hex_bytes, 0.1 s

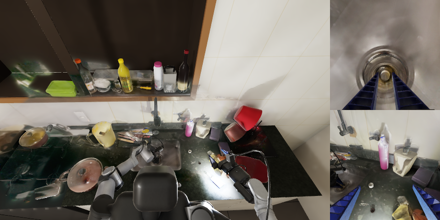R 344 903 420, -40 26 88, 91 2 41, 103. L -72 1225 510, 28 93 25, 65 0 -76, 28. Camera 1107, 0 75 67, 100 0 0

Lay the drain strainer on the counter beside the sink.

8008008008008008000007F67FB8137F37E77FEED7
